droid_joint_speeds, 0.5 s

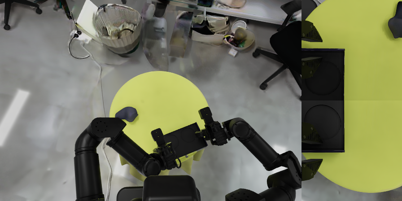R joints -30 -59 33 -116 -126 67 -65, 392 -236 94, 27 10 -96, 35 -94 0, 33. L joints -95 12 -122 -135 158 -62 78, 307 -11 96, 26 9 -96, 35 -94 0, 33. Camera 71 42 1279, 40 0 -92, -2 -100 -1

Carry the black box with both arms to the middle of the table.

[0.03, 0.02, -0.01, 0.01, 0.07, 0.00, 0.04, 0.70, 0.03, -0.01, -0.03, 0.03, -0.01, 0.00, -0.03, 0.70]
